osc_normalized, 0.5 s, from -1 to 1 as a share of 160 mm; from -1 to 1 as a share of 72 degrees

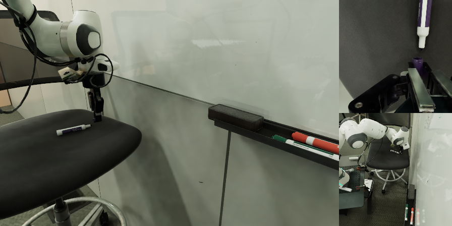R 623 275 19, -3 -1 -100, 44 90 -2, 17. Camera 155 -373 336, 76 54 -37, 58 -82 -1

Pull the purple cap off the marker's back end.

[0.002, 0.000, -0.001, -0.001, -0.001, 0.002, 0.99]
